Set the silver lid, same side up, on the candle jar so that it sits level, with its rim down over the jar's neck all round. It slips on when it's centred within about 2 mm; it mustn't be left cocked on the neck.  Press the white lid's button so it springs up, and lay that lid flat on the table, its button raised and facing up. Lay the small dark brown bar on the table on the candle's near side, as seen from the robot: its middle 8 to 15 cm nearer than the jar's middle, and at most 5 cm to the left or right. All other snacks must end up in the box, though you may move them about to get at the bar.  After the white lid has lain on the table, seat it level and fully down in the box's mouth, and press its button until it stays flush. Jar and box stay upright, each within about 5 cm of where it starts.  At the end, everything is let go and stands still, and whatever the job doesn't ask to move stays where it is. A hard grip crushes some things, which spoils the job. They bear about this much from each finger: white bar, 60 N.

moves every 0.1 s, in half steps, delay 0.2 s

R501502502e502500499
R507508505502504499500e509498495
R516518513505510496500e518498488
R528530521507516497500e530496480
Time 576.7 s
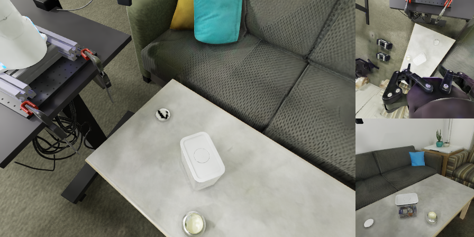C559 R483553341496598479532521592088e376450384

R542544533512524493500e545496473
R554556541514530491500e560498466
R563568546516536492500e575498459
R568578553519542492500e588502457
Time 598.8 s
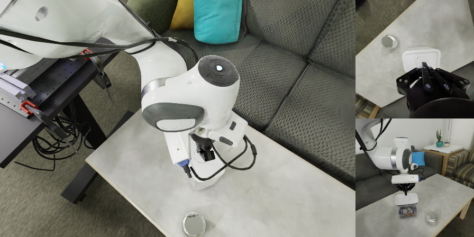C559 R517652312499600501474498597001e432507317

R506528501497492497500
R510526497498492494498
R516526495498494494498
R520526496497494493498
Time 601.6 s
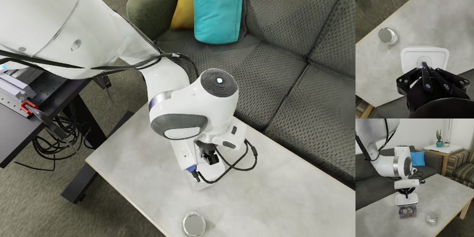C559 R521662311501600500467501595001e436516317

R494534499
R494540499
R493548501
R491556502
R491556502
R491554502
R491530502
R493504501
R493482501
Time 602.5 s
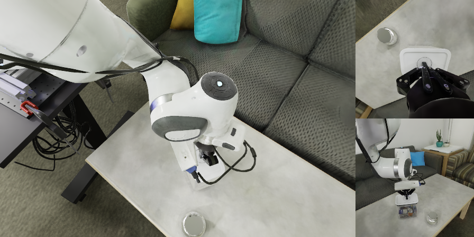C559 R521663311500600500467501594001e437517318

R493458501
R491452502501498502524
R488450504503498503524
R481456508504498505540
R476462512505498506539
R473478514505500506540
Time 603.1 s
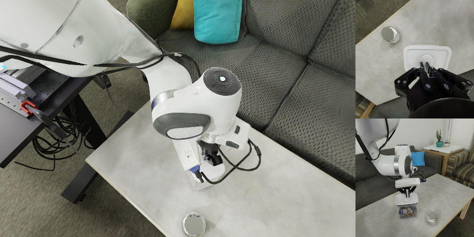C559 R523659310502600498467503594019e437515318

R472490513505500506540
R472502513505500506539
R473508511505500506530
R476512509505500506521
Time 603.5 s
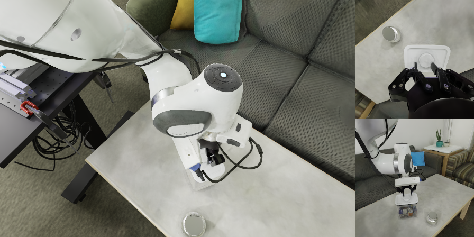C559 R523658310502600498466503594051e437514318

R479514509507500505511
R482518510505500503500
R486518509
R489520506
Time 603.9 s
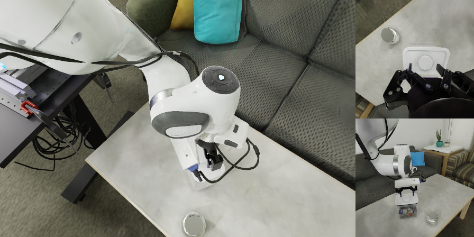C559 R521660311501600498466502594082e437515318

R494514505
R498508504
R501504502
hold
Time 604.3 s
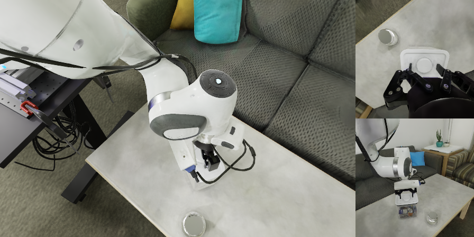C559 R519662311500600499467501594081e437516318

hold
hold
hold
hold
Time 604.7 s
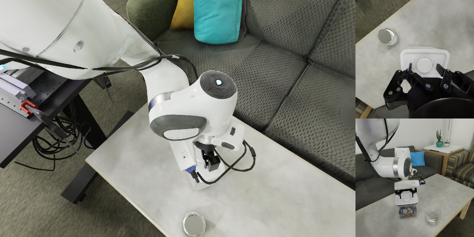C559 R520662311500600499467501594081e437516318

hold
hold
hold
R498500501500500500460
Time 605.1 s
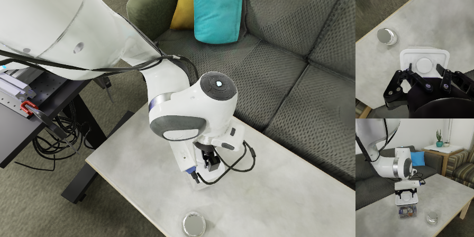C559 R520663311500600500466500594081e437516318

R498500501500500500460
R498500501500500500460
R498500501500500500460
R498500501500500500460
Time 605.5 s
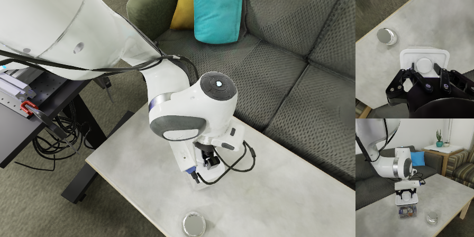C559 R520663311500600500466500594068e437516318

R500500500500500500460
R500500500500500500460
R500500500500500500460
hold
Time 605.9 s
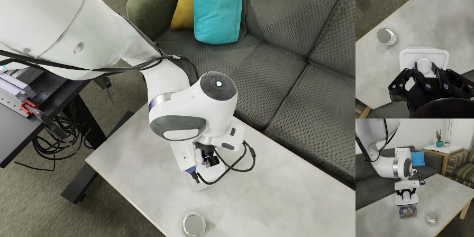C559 R520663312500600500466500594051e437516318

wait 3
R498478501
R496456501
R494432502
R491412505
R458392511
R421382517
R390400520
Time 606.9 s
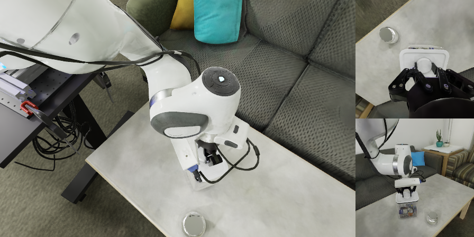C559 R522658311502600500467500594051e436513318

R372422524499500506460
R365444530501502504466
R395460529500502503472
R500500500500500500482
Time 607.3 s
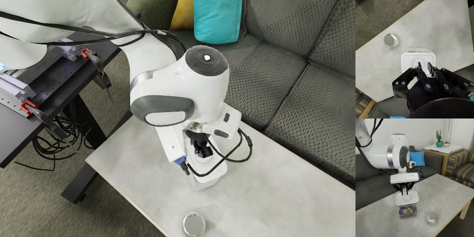C559 R512647312501600501466500594023e430501318

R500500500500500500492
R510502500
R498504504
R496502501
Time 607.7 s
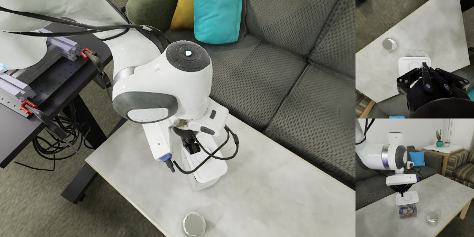C559 R507645313502600502466499594000e427496318

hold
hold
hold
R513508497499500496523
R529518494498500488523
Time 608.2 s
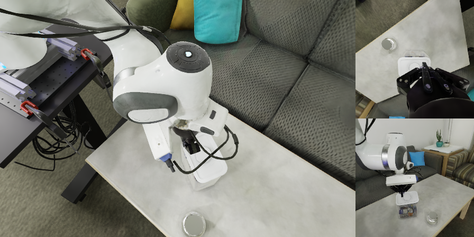C559 R507646314501600502466499594000e427497318

R542528492499500483540
R550536488499498480533
R554540487498498478540
R555542486497498477537
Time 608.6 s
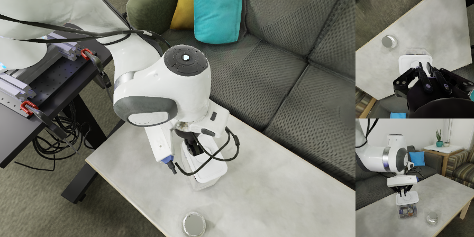C559 R510647313506600502466500594027e428499317

R548546489496500483533
R541544493497502487524
R535540495498502491515
R527526496498502494506
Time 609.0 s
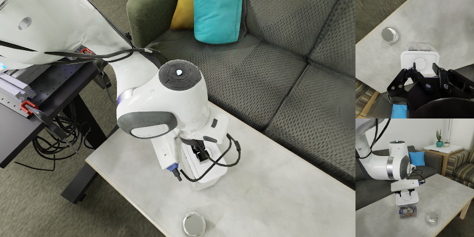C559 R516653312516599502465503594064e430505316

R520522496
R516520495
R513520497
R510518497
